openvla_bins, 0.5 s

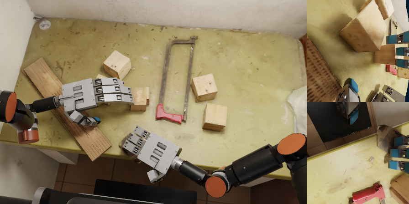R -7 221 1135, 19 31 93, 42 83 -36, 109, tips -100 -45 146, -149 -182 138, -113 -188 139, -82 -201 138. L -187 36 1177, 25 25 94, 72 -69 -1, 116, tips -102 47 144, -149 192 135, -118 207 134, -70 191 140. Camera 1167, 0 -36 -93

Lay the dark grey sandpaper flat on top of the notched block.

120 137 124 128 140 160 194 128 128 128 128 128 128 128 128 128 128 128 128 128 128 128 128 128 128 201 128 128 128 128 128 128 128 128 128 128 128 128
